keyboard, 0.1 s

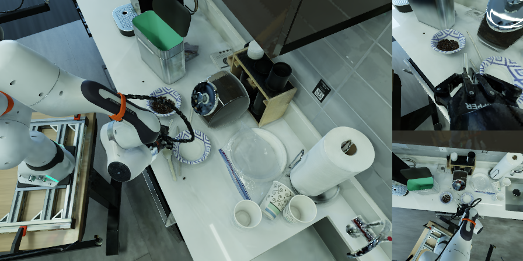R -124 939 471, 25 68 69, 94 -1 -34, 12. Camera 988, 0 89 46, 100 0 0

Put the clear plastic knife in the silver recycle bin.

> x12
